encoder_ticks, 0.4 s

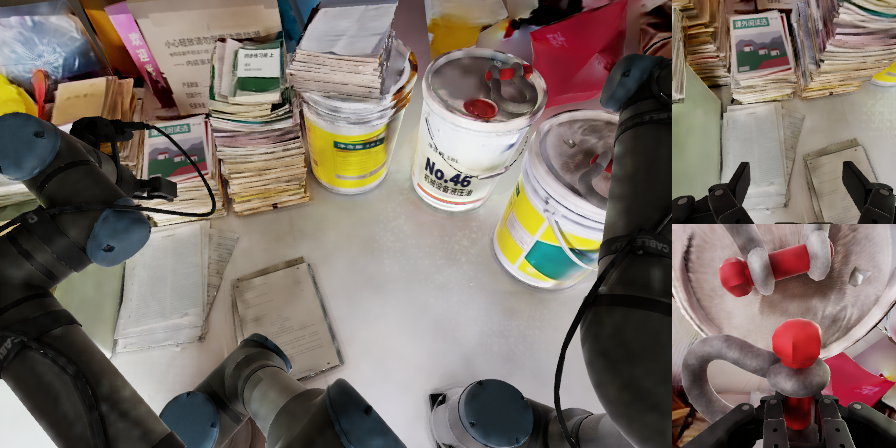R joints -114 -86 -83 -68 85 205, 470 -661 497, 45 -27 -85, 73 66 18, 25. L joints -45 -55 -110 -86 73 40, 372 352 421, 46 0 -89, 3 -100 2, 87. Camera -86 9 1005, 55 -2 -84, -4 -100 -1
747,1064,1098,1276,3016,4385,25,1539,1425,796,1069,2876,2502,87

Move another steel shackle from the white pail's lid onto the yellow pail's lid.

733,1038,1112,1231,3049,4385,0,1539,1425,796,1069,2876,2502,87
